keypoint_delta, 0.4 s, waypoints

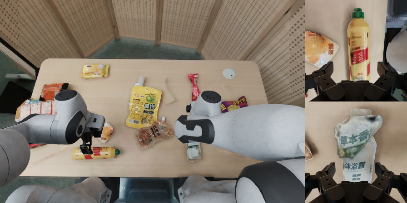R 211 854 160, 0 97 -23, 100 1 2, 78. L -277 810 106, 2 93 -37, -1 -37 -93, 85. Camera 903, 1 93 37, 100 -1 0

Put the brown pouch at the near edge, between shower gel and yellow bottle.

R462450527513504521486502510 L498478506497501504494498495
